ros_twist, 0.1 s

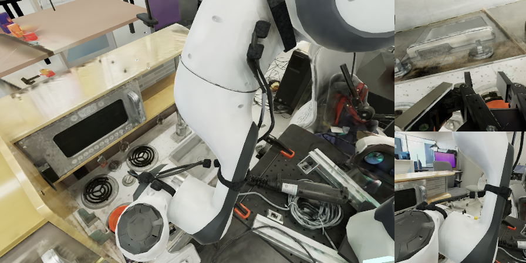R 410 363 85, 21 -3 -98, 19 98 1, 37. Camera 204 388 755, 46 -47 -75, -71 -70 0

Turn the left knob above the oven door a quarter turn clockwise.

twist: {linear: {x: -0.005, y: 0.017, z: -0.034}, angular: {x: -0.02, y: -0.01, z: -0.06}}
gripper: {position: 0.036}
